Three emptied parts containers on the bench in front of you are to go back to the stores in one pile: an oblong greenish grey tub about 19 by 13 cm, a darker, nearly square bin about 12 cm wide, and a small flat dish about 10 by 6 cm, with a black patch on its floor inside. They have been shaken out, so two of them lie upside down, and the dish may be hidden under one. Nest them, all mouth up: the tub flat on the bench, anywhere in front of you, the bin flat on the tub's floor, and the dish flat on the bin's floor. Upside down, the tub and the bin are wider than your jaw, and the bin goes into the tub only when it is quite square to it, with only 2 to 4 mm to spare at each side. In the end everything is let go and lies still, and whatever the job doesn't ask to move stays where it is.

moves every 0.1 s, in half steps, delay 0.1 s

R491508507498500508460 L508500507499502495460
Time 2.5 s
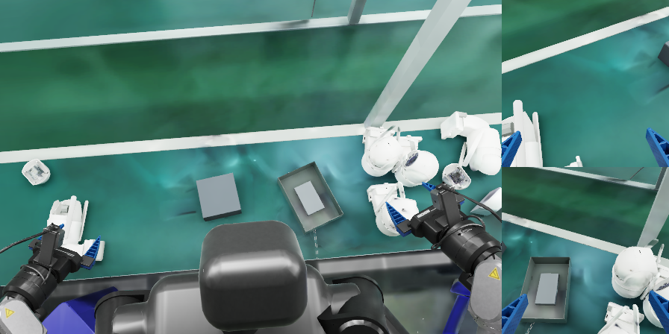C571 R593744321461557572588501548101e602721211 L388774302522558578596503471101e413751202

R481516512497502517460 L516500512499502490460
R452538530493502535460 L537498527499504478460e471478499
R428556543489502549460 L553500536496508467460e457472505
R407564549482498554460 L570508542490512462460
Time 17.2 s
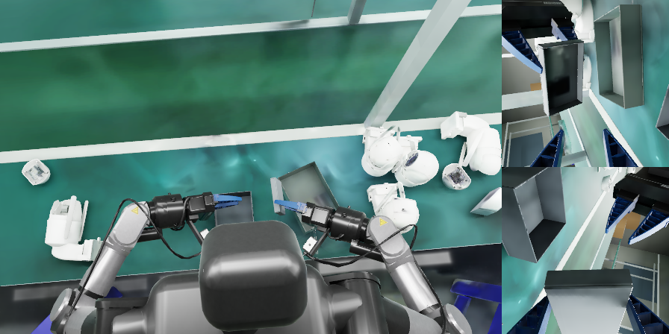C571 R518789325409524534473404496059e600749242 L492788327593531520470595492031e403759250

R453468486482518566490 L508492502496498495500
R456472488481516559490 L508494502496498495500
R467480492487512541490 L506494501
R476488493491508530490 L503496502
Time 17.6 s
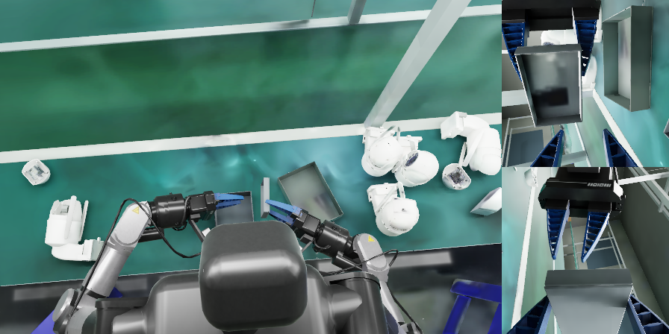C571 R508782323411488544519402510059e583760234 L493786327594528521474596489031e404760250

R490494497496504514490 L503498502
R495500497
hold
hold
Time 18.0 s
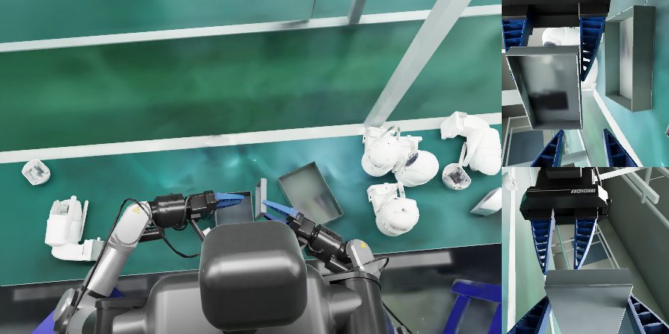C571 R507781322413483546525404511059e579762233 L493786328594527521474596489031e404760250

hold
L512502500
L522504502
L539508505501500498493
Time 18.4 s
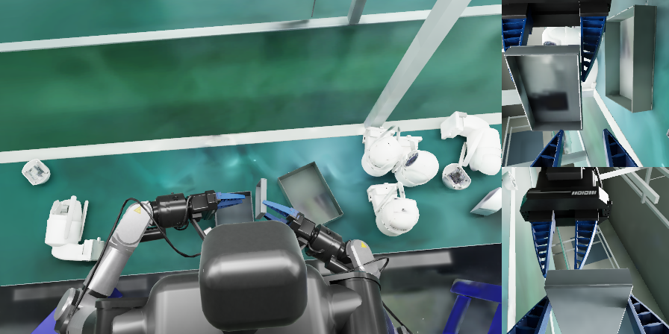C571 R507781322413483546525404511059e579762232 L496787328594528521474596489031e406761251

L549510508501500498493
L543510507500500500491
L529506506500500500495
L517504503
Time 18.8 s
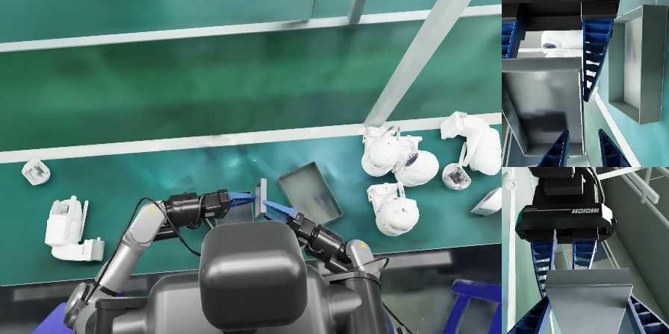C571 R507781322413483546525404511059e579762232 L503788329594527521475596489022e409763253

L511504502
L504502500500500500479
L503500499500500500479
L500500500500500500491
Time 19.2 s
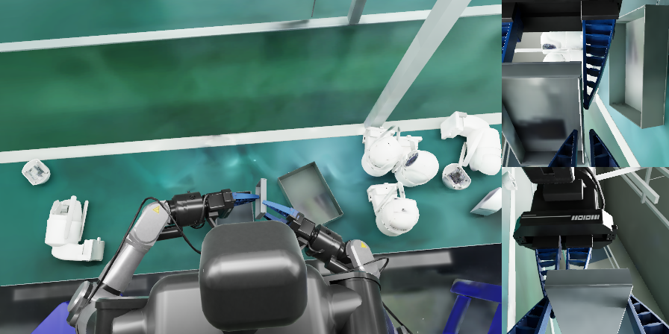C571 R507781322413483546525404511059e579762232 L505789330594527521475596489005e410763254

hold
hold
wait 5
R500500500499500502528
R500500500499500502528
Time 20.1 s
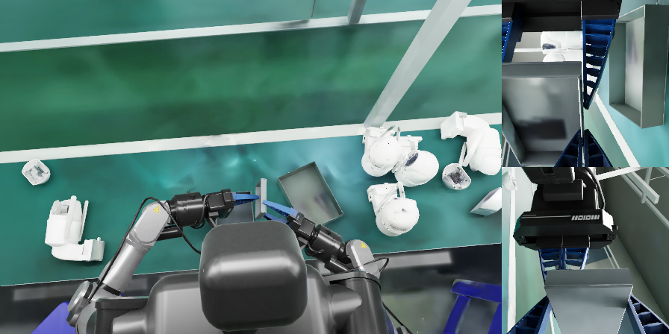C571 R507781322413483546525404511065e579762232 L505789330594527521475596489001e410763254

R502500501500500500520
hold
hold
hold
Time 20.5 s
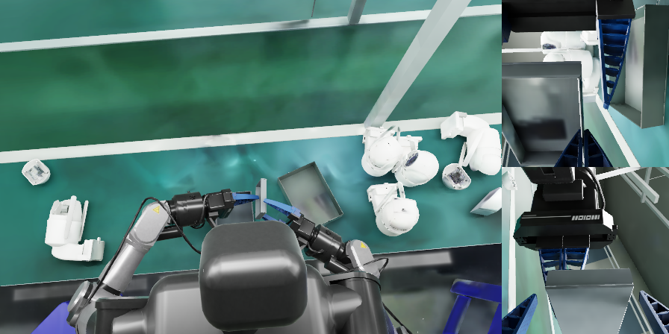C571 R506781322413483546525404511085e579762232 L505789330594527521475596489001e410763254

hold
R510502495
R521504489
R540510480 L498494499500500504500
R553514474 L496486500500500507500
R547514477 L487466502503500523500
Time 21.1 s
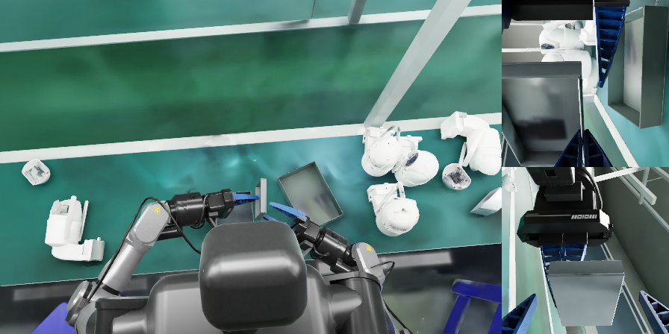C571 R512782319413482546526404511085e580761231 L505788329593529521473596488001e409762255

R534512483 L481452500502500536500
R517506491 L474444501507502551500
R507504497 L468454499507502562500
L466476503509502566500
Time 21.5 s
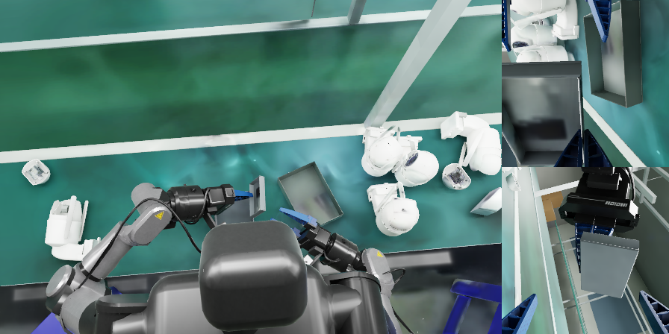C571 R517783316413482546525404511085e581759229 L499781329581555521447583486001e401753265

L466498503508502565500
L465528500505502566500
L467546504506502564500
L469576500504502563500e554460581
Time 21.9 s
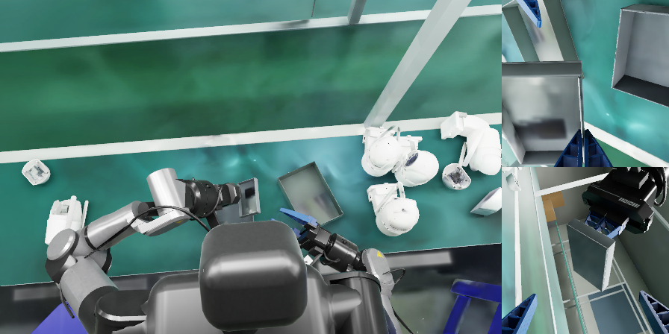C571 R517783316413483546525404511085e581759229 L490785329541588524411544488001e405742286

L469594500502500562500e557442583
L468604499502502555500
L472602504504504547500
L482578499502500532500e550484533
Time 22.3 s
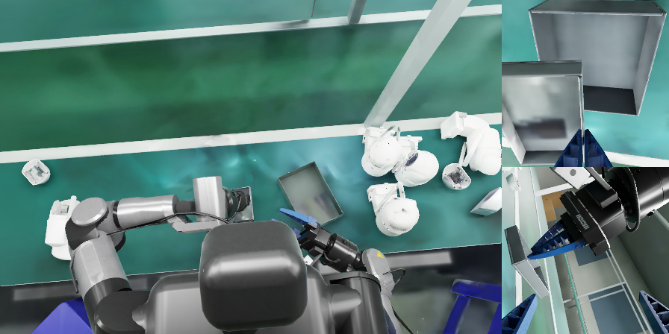C571 R517783316413483546525404511085e581759229 L485803330509597525401512489001e416736298

L490548501500500519500e537482524
L495520504502502508499
L497506501
hold
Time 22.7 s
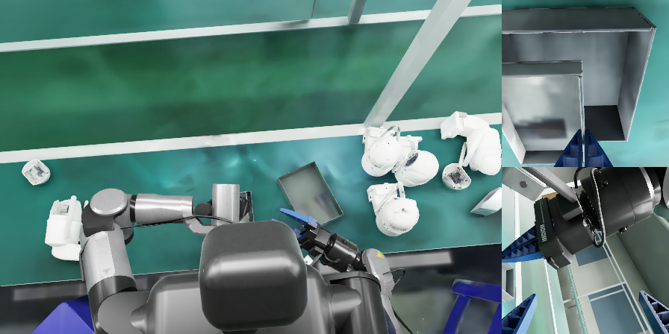C571 R517783316413483546525404511085e581759229 L483812329497597525401500489002e422734302

hold
hold
L502504501
L500510500
L500530500e505486508
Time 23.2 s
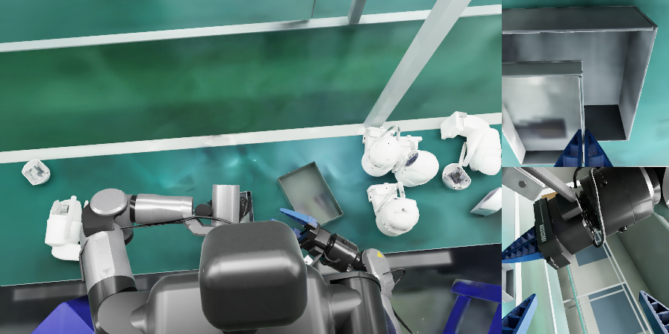C571 R517783316413483546525404511085e581759229 L483812330497596526401500489002e423734302

L498548499498502499499e508486510
L495558501
L496566500
L500554496
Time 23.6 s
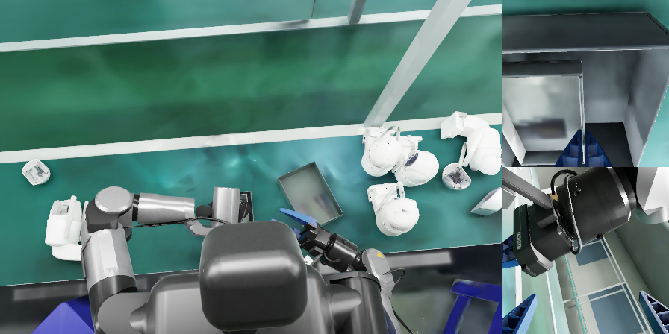C571 R517783316413483546525404511085e581759229 L483823330498597526400501490002e424733303

L499538495e516502505
L500520500e513490510
L499510502
hold
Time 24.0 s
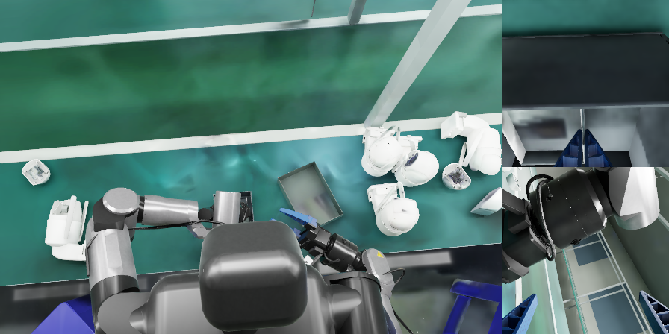C571 R517783316413483546525404511085e581759229 L482828330498597525400500490002e426735303

hold
hold
hold
R498502499503496495460 L501502498500500500514
R494506499508490491460 L501502498500500500512
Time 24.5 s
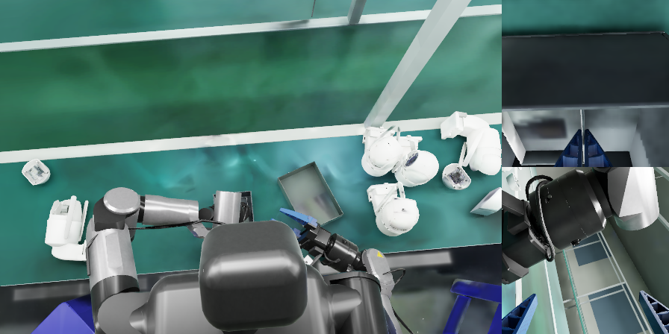C571 R517783316413483546524404511079e582759230 L483829330498597525400500490003e426734303

R483512497521476477473 L500490500500500500509
R474518496528466465492 L499478502e502474513
R470520496533460461500 L499450502e497456521
R468520495535456461500 L496430502
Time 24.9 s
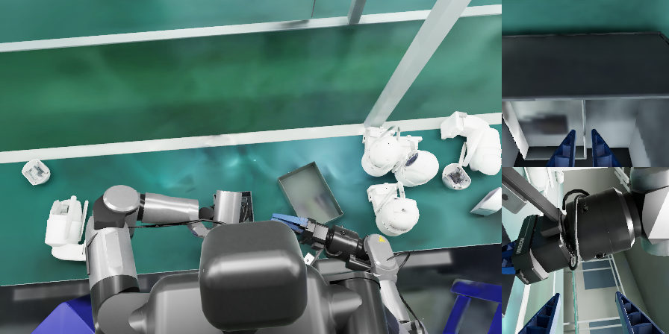C571 R514787315404495528505400499046e587759238 L483826329498597525401500490013e425732304

R468520495536454459500 L476428502
R468518495536456459500 L458434500
R466520494539454458500 L417458495e427442489
R465522496540452456500e525470599 L393478492e407444472
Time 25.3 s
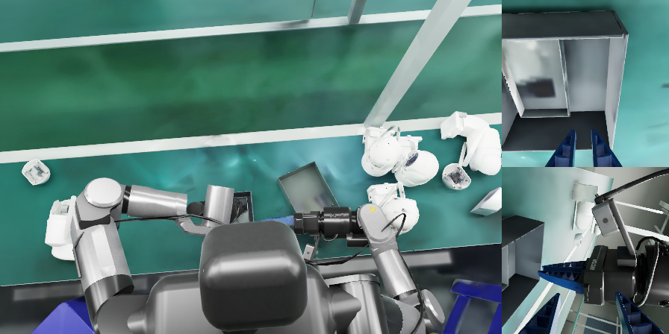C571 R508792313402522499480406472046e594756254 L476813329498597525400501490013e417722304

R467520497537452457500e518466602 L365492489
R470520496537454457500 L363498488
R470518496538454460500 L369502485
R468518495538454460500 L381502485
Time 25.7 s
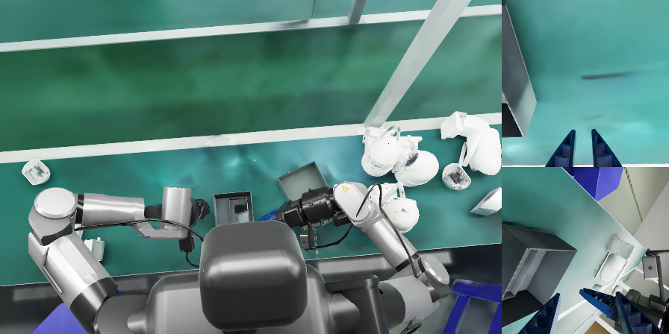C571 R502798312418554479467427441046e596751273 L451811327498597526400501491013e398712295

R467520497537452457500 L417500487e444484441
R465518496540450456500 L442500491e465494458
R464516497539452458500e440460608 L479500497
R465516496538452460500e428456604 L491498499
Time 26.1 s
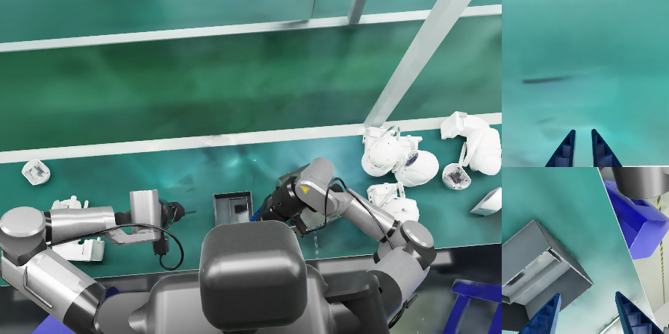C571 R496804311452584475474459413046e585746293 L435811325497597525401500490013e388708285

R471518499539452458500 L502498501
R467516497536454459500
R465516496534456462500
R468516499532458463500e381442566
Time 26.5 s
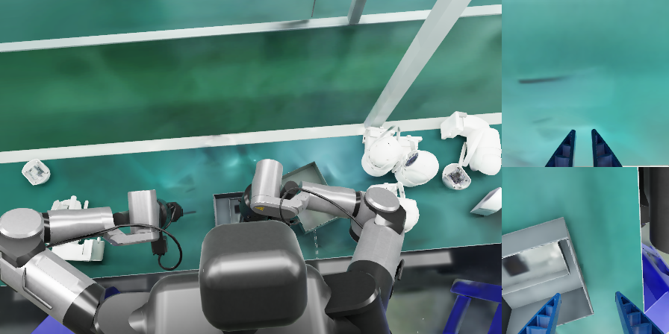C571 R491808310485598489496488401046e568739308 L435811325498597525401500490013e387708284

R478512501524470472500e409440550
R489506507517480482500
R495504504510492492500
Re489488507
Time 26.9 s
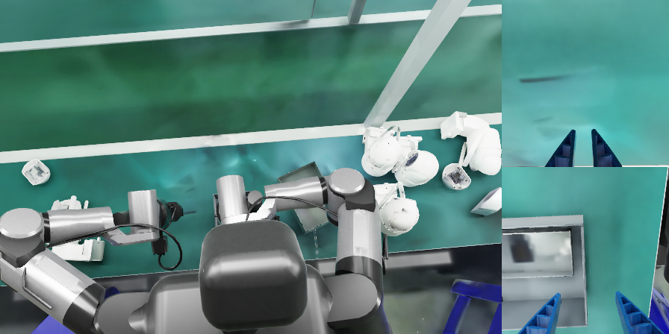C571 R488810310499600499510499401046e554733315 L435811325498597525400500490013e387708284

Re497488505
hold
hold
hold
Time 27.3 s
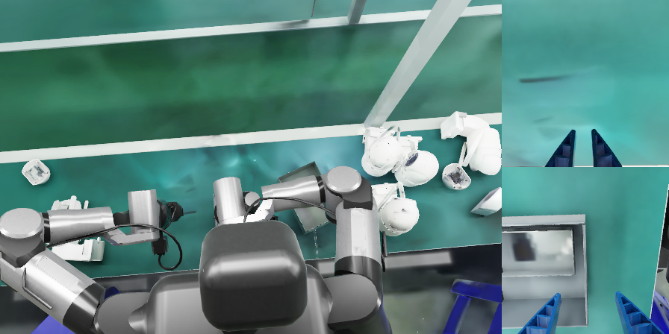C571 R488810310500600500511500401046e553732316 L435811325498597525400500490013e387708284

hold
R501516503500500500495
R501534503500500500495
R503558499498500499483
R500570496498498499485e487502499
R501558494498500499491e484488507
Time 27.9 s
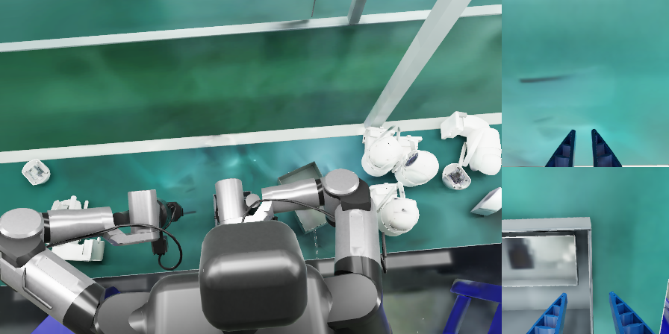C571 R488818311500600500511500401032e552734315 L435811325498597525400500490013e387708284

R504538500
R502518501500498500474
R498508499500498500474
R498502499500500500487
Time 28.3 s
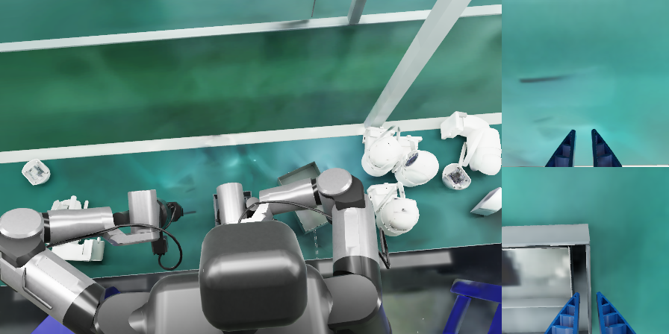C571 R488824311500600500511500401008e551733315 L435811325498597525400500490013e387708284

hold
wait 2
R498492499
R498480499
R504452500e503448523
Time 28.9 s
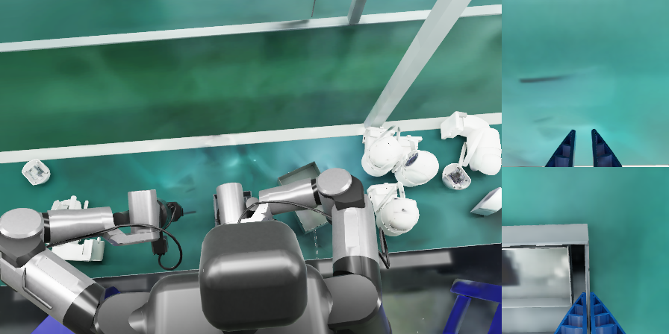C571 R488824310500600499511499401002e551732316 L435811325498597525400500490013e387708284

R510428506502498501499e510426529
R545416522504490500499
R575418526502486501499
R602436536502484501499
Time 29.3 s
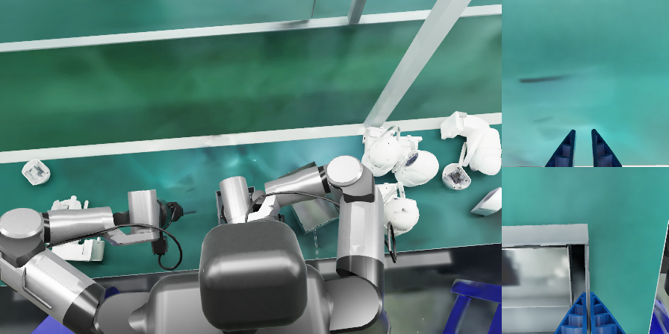C571 R494811311500600499515499401002e557721319 L435811325498597525400500490013e387708284

R615450538502484501499e609424489
R623468536501484498499e610432475
R626480538503482499499
R633498535502482501499
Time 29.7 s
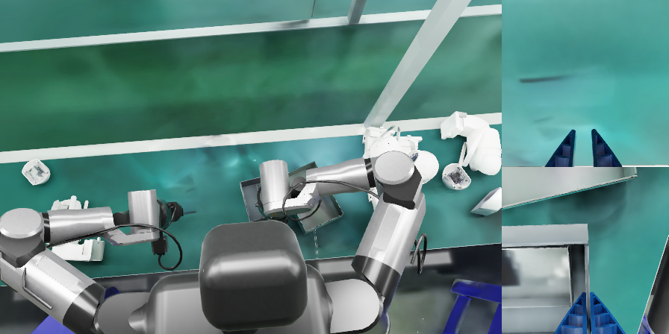C571 R520802320500600500530500405002e581707315 L435811325498597525400500490013e387708284

R639514532500484500499
R629528530498486499499
R618538529498488499499
R582532519501494498499e539510463
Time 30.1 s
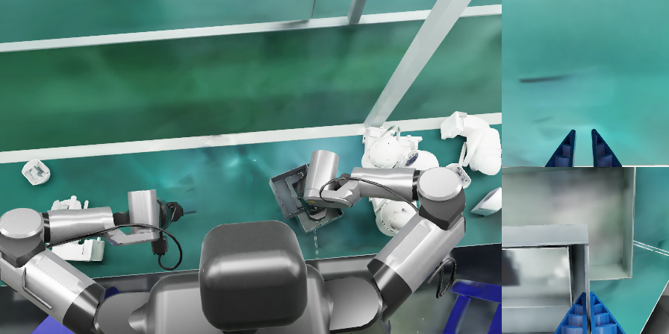C571 R543806326500600500542500409002e596703306 L435811325498597525400500490013e387708284

R550522509499498497499e523512477
R516510505
R505502503
hold
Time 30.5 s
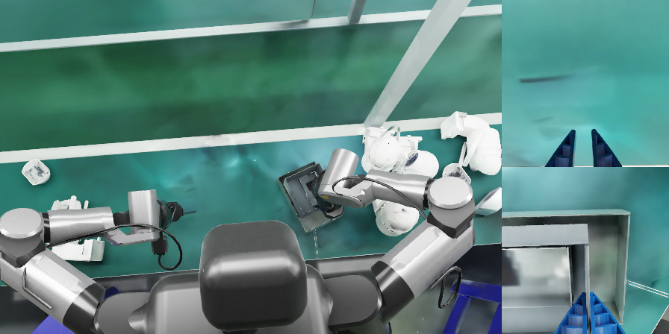C571 R552810327501600500544499410002e601705302 L435811325498597525400500490013e387708284

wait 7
R500502500
R502504501
R504508500
R504514500
R504520500
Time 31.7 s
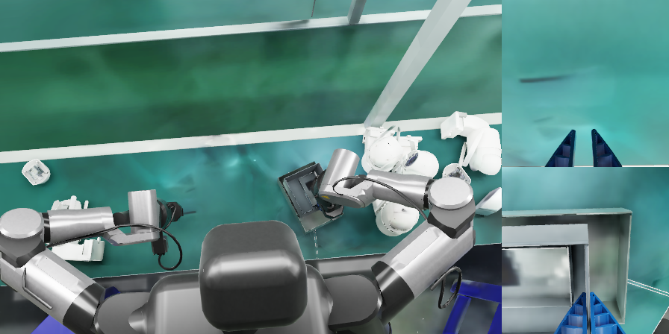C571 R552811328500600500544500410002e601705302 L435811325498597525400500490013e387708284

R503530499
R500538500
R501544498
R501546498
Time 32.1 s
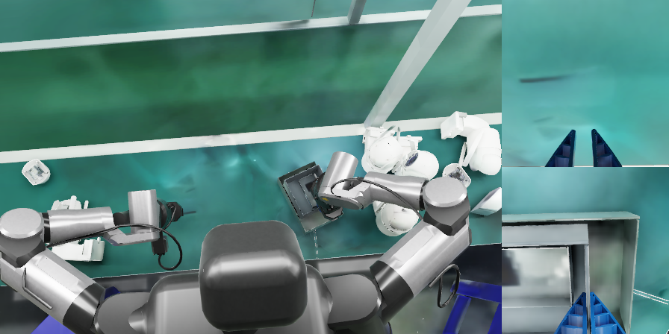C571 R552816328500600500544500410002e599708303 L435811325498597525400500490013e387708284

R502536497
R502526497
R501516498
R500510500
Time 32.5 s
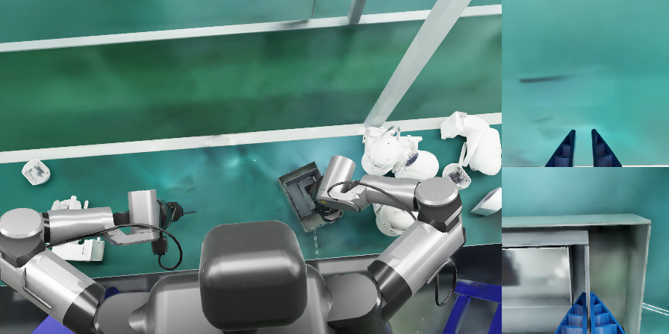C571 R552822328500600500544500410002e598712303 L435811325498597525400500490013e387708284

R500506500
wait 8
R500502500
R500502500500500500521
R500502500500500500521
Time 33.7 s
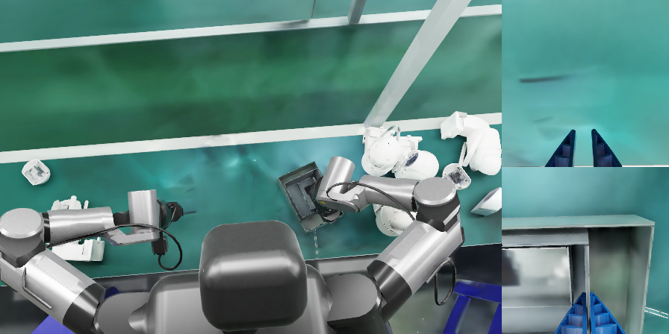C571 R552824328501600500544499410005e598713304 L435811325498597525400500490013e387708284

R500502500500500500515
hold
hold
hold
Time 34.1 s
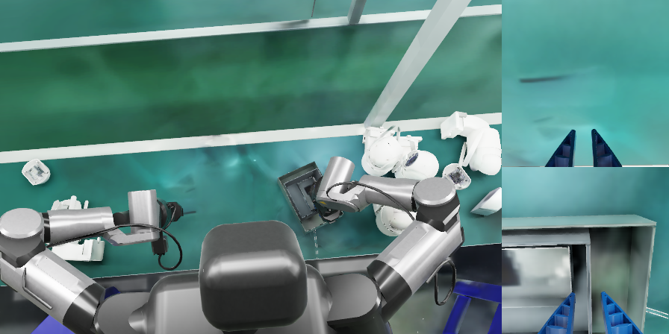C571 R552824328501600500544500410022e598712303 L435811325498597525400500490013e387708284

hold
R500494500
R500488500
R501464498
R502444501
R503424502
R504414500
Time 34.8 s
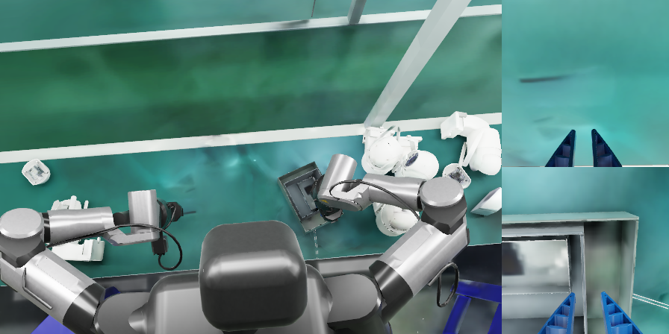C571 R552816327501600499544499410022e600708302 L435811325498597525400500490013e387708284

R508410498
R512414496
R511436497
R507458500
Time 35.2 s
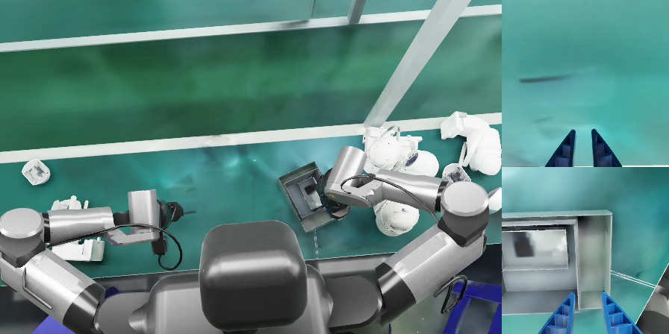C571 R554800325501600499544499410022e604699298 L435811325498597525400500490013e387708284

R503480499
R500490500
R500496500
hold
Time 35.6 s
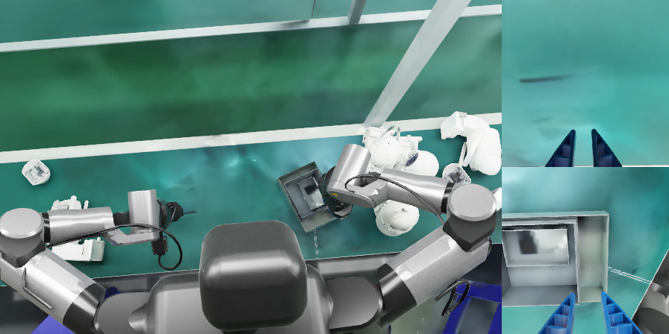C571 R555797325501600500544499410022e605696297 L435811325498597525400500490013e387708284

hold
hold
hold
hold
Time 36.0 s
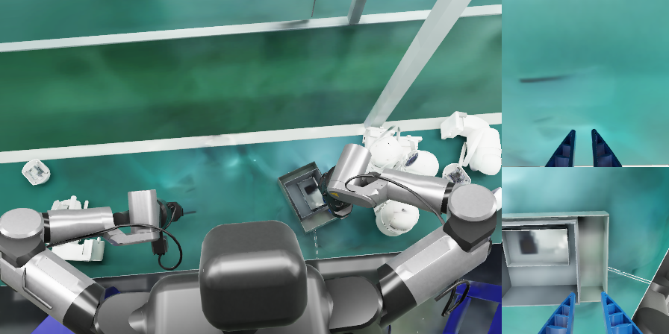C571 R555797325501600500544500410022e605696297 L435811325498597525400500490013e387708284

hold
hold
hold
hold
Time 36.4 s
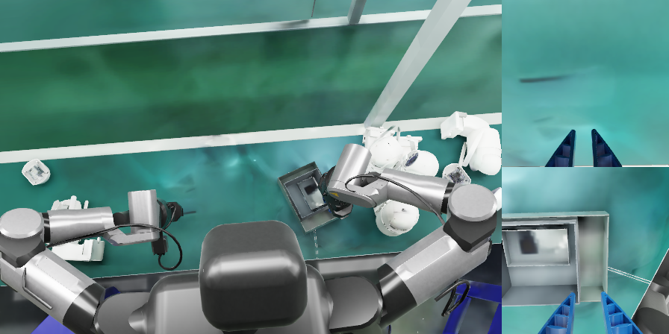C571 R555796325501600500544500410022e605696297 L435811325498597525400500490013e387708284

hold
hold
hold
hold
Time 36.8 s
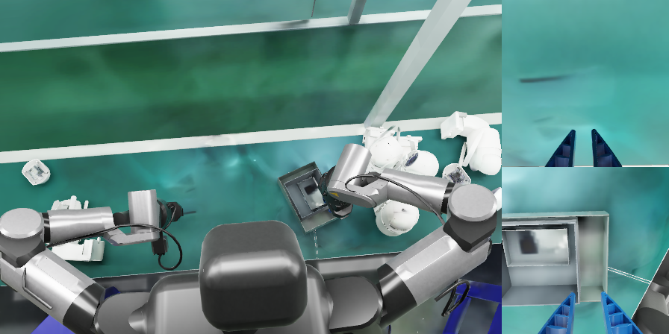C571 R555796325501600500544500410022e605696297 L435811325498597525400500490013e387708284

done
